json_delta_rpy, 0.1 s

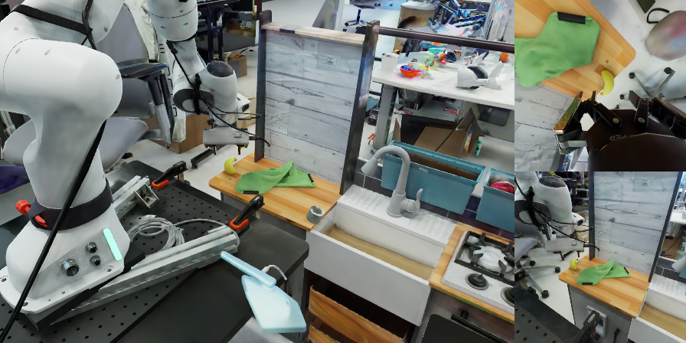R 598 212 76, 26 22 -94, -64 77 0, 74. Camera -227 -594 722, 66 54 -53, 63 -77 0

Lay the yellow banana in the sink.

{"arm": {"position": {"x": 1.6, "y": 1.3, "z": -6.8}, "grip": 0.59}}
